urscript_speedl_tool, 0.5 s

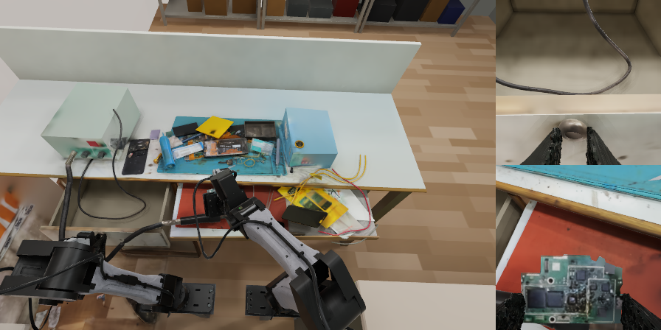R -82 761 359, -39 76 52, 91 24 34, 66. L -455 860 262, 5 39 92, 100 0 -5, 19. Camera 874, 2 84 54, 100 -2 0

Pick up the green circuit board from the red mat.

speedl(in_tool([-0.001, 0.000, 0.001, -0.01, -0.01, 0.01]), a=5) # right
rq_move(121) # right
speedl(in_tool([0.000, 0.000, 0.000, 0.01, 0.00, 0.00]), a=5) # left
rq_move(255) # left
